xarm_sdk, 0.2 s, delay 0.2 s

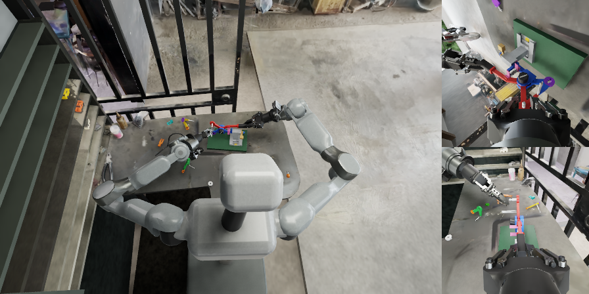R 576 -108 173, 9 78 -62, 99 -12 0, 18. L 556 72 168, 70 -56 -44, 8 68 -73, 26. Camera -184 39 1283, 49 -1 -87, -2 -100 0
right.set_servo_cartesian([576.2, -107.6, 172.7, 179.8, -51.9, 83.3])
right.set_gripper_position(168)
left.set_servo_cartesian([556.5, 71.7, 168.0, -121.3, 31.6, -145.9])
left.set_gripper_position(246)

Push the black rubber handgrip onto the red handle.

right.set_servo_cartesian([573.0, -94.0, 173.1, 180.1, -52.3, 84.3])
right.set_gripper_position(0)
left.set_servo_cartesian([556.5, 71.9, 168.0, -121.3, 31.6, -145.9])
left.set_gripper_position(255)
